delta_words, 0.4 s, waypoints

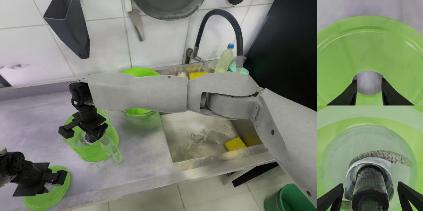R -259 563 297, -15 96 -22, -83 0 56, 71. L -401 637 118, 2 100 -8, 2 -8 -100, 31. Base. Head -12 52. Camera 652, 1 79 61, 100 -1 0

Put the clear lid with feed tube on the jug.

R left 3 up 19 away 1 tipaway 1 open 1 L up 48 tipaway 1 open 16 E500500
